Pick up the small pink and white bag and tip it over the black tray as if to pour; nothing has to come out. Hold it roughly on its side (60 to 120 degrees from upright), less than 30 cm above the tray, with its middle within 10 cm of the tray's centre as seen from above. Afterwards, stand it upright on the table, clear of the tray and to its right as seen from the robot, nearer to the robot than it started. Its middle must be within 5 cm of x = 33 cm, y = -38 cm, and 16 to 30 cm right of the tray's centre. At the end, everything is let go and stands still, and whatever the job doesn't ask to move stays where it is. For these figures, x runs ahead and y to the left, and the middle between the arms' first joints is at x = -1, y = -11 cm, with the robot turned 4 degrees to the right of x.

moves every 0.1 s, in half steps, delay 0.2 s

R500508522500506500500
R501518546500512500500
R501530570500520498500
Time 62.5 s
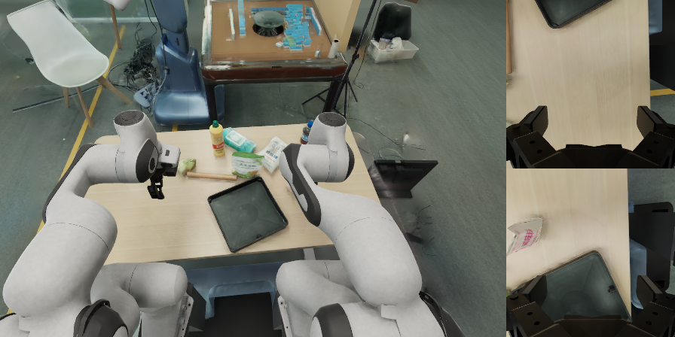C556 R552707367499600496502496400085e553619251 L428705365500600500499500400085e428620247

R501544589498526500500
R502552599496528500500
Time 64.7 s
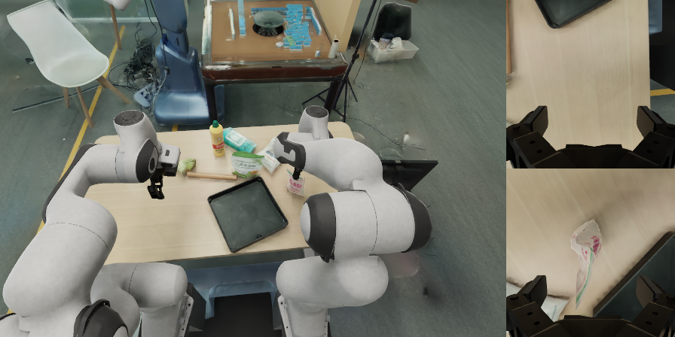C556 R552731401500600500460500408085e552612296 L428705365500600500499500400085e428620247

R501512508
R499512508
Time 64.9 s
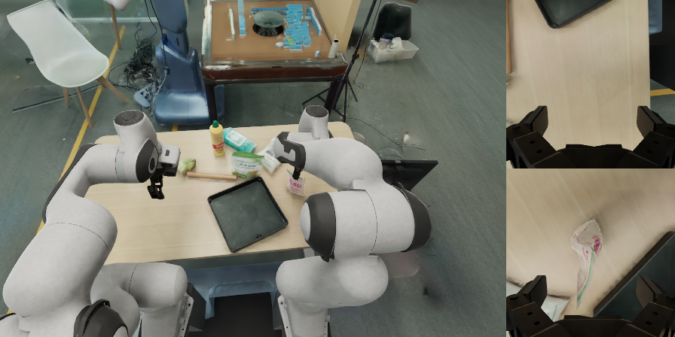C556 R553731402500600500460501408085e552612296 L428705365500600500499500400085e428620247

R499510506
R500506504
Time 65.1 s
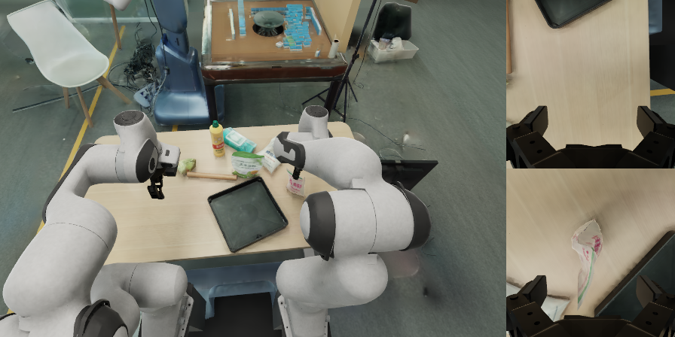C556 R553731402500600500459500409085e552612297 L428705365500600500499500400085e428620247

hold
hold
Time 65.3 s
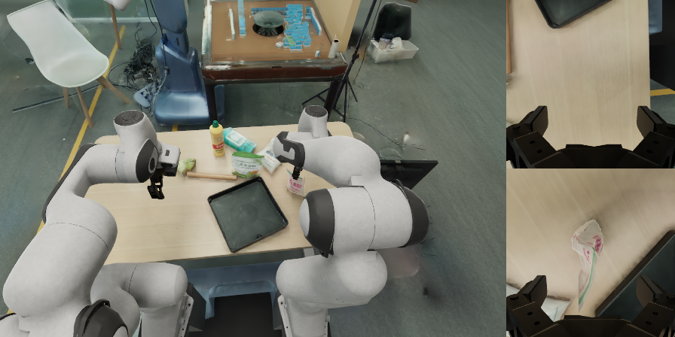C556 R552732403500600499459499409085e552612299 L428705365500600500499500400085e428620247

R500496500
R500496498
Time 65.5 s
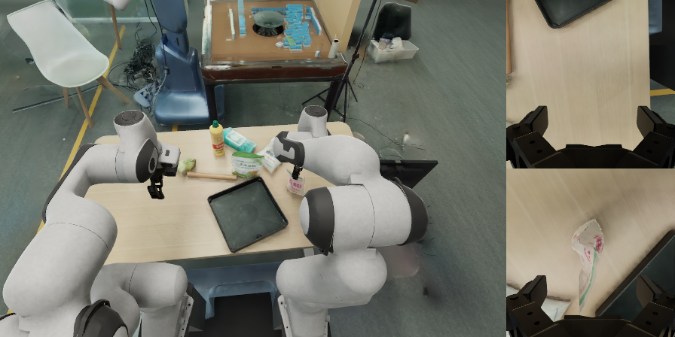C556 R553733403500600499459499409085e552612299 L428705365500600500499500400085e428620247

hold
R500498498
R500498496
R500498496
R500498496
R500498496
R500526496502502500500
R501554494
R499584494
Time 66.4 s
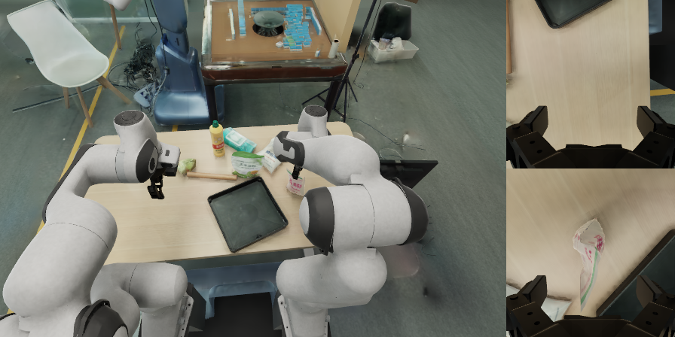C556 R553732403500600499458500409085e552612299 L428705365500600500499500400085e428620247

R499606492498504500500
R498590496
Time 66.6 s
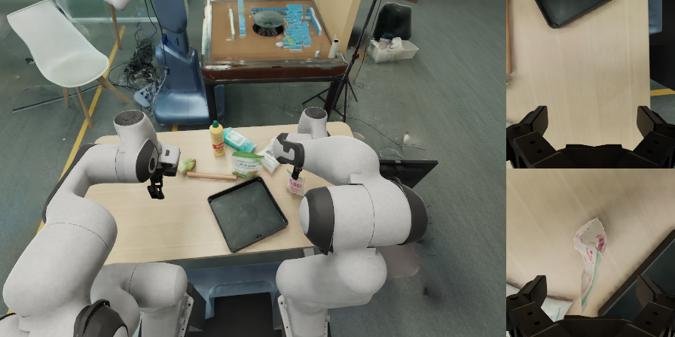C556 R553735403500600501458501409085e552612300 L428705365500600500499500400085e428620247

R500576500
R500558502
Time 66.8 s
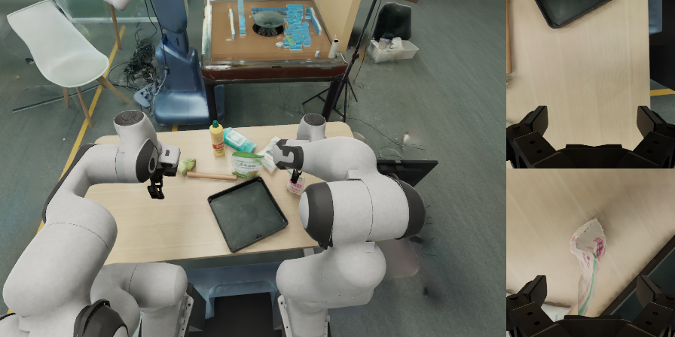C556 R552743402500600501457501410085e552613304 L428705365500600500499500400085e428620247

R502540504
R502530502
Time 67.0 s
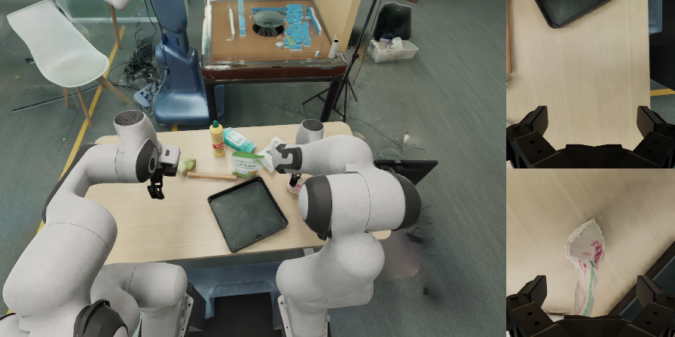C556 R552747402500600500456500410085e553614307 L428705365500600500499500400085e428620247

R502520502498498498460
R502516500498498498460
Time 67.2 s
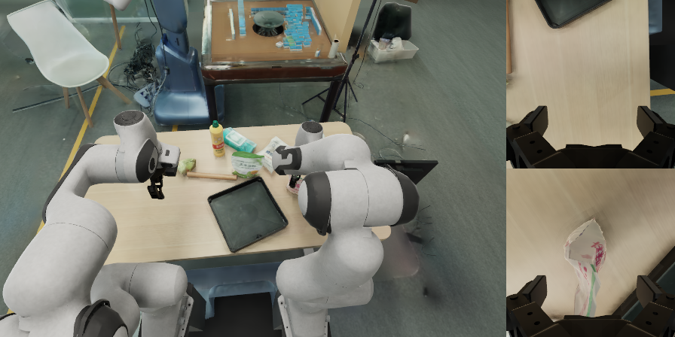C556 R552749402500600500456500410085e553614309 L428705365500600500499500400085e428620247

R502512502500498498460
R502510502500498498460
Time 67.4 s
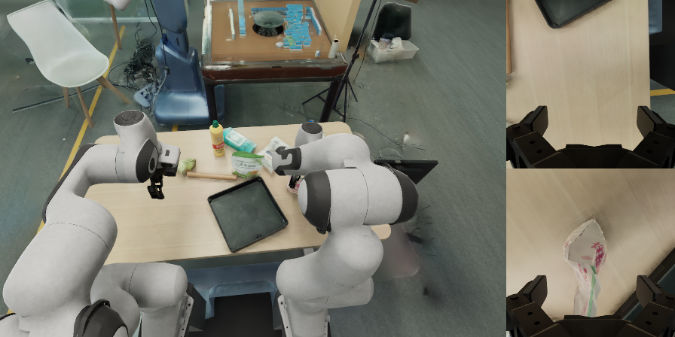C556 R552750402499600500456500410069e553615310 L428705365500600500499500400085e428620247

R502506500500498498460
R502504500498498498460
